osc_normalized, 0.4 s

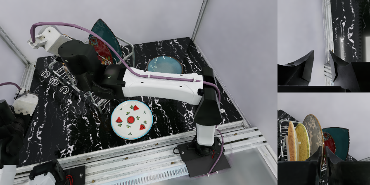R 330 113 378, 96 27 -2, 24 -81 54, 5. L 186 412 200, 72 43 -54, -7 -74 -67, 36. Camera -120 2 716, 56 -11 -82, -20 -98 0

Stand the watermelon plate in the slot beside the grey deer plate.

[-0.043, -0.014, 0.039, -0.005, -0.004, -0.005, 0.53, 0.000, 0.000, 0.000, 0.000, 0.000, 0.000, 0.18]
